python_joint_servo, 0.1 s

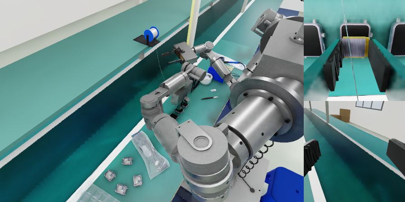R joints 112 -103 -63 -106 46 80 -70, 499 -128 281, 56 82 -10, 82 -55 12, 77. L joints 19 102 7 -68 -75 87 84, 330 -31 44, 0 -1 -100, 6 100 -1, 27. Camera 23 741 904, 39 -59 -71, -83 -56 0
right.servo_j([1.953, -1.806, -1.101, -1.843, 0.807, 1.388, -1.218])
right.gripper.move(0.077)
left.servo_j([0.337, 1.776, 0.123, -1.189, -1.303, 1.527, 1.458])
left.gripper.move(0.027)

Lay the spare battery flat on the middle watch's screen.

right.gripper.move(0.078)
left.servo_j([0.334, 1.777, 0.132, -1.193, -1.306, 1.521, 1.458])
left.gripper.move(0.021)
